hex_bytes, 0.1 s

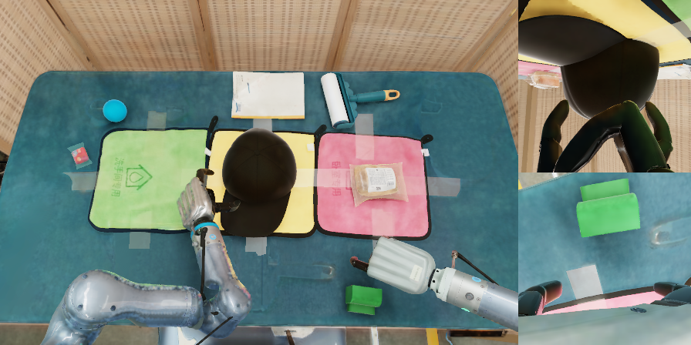R 250 747 93, 1 100 1, -96 1 29, 87, tips -17 82 130, -25 154 137, -35 86 99, -47 84 79, -64 80 73. L -87 761 268, 71 37 60, -65 1 76, 88, tips 35 79 127, 49 153 130, 46 83 83, 57 81 65, 70 83 52. Camera 851, -1 93 38, 100 1 0

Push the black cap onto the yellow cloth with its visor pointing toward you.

88180E8007F58057B802680080080080080080080080080080080080080080080084888C84E8B186284A002800800800800800800800800800800800800800800800
